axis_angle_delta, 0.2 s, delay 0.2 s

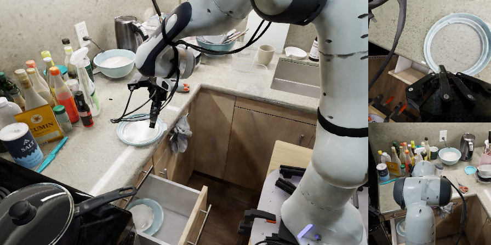R 574 -109 63, 12 31 -94, 39 -89 -24, 0. Camera 167 482 674, 32 -69 -65, -91 -42 0

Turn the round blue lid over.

position: 1.6 -1.2 -0.4; rotation: 0.36 0.20 -0.91 2.5; gripper: 0.0
